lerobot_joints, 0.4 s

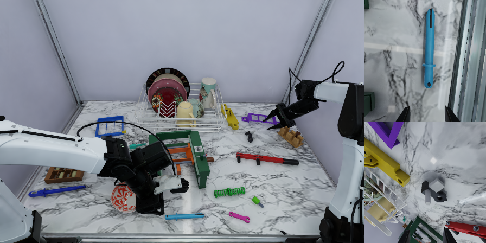R joints -9 123 98 -54 -38 49, 462 -369 101, 25 58 -77, -74 -40 -54, 34. L joints -68 93 58 -36 11 12, 106 67 75, -4 -36 -93, -99 -13 9, 38. Camera -186 11 652, 77 -1 -64, 0 -100 2
{"right_j1.pos": -9.3, "right_j2.pos": 123.1, "right_j3.pos": 97.8, "right_j4.pos": -53.6, "right_j5.pos": -37.7, "right_j6.pos": 49.3, "right_grip.pos": 36, "left_j1.pos": -67.6, "left_j2.pos": 93.4, "left_j3.pos": 58.2, "left_j4.pos": -36.1, "left_j5.pos": 10.6, "left_j6.pos": 12.2, "left_grip.pos": 41}

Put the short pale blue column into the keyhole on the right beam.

{"right_j1.pos": -9.2, "right_j2.pos": 123.1, "right_j3.pos": 97.5, "right_j4.pos": -53.5, "right_j5.pos": -38.0, "right_j6.pos": 49.1, "right_grip.pos": 37, "left_j1.pos": -65.7, "left_j2.pos": 89.8, "left_j3.pos": 52.2, "left_j4.pos": -28.3, "left_j5.pos": 14.6, "left_j6.pos": 14.2, "left_grip.pos": 42}
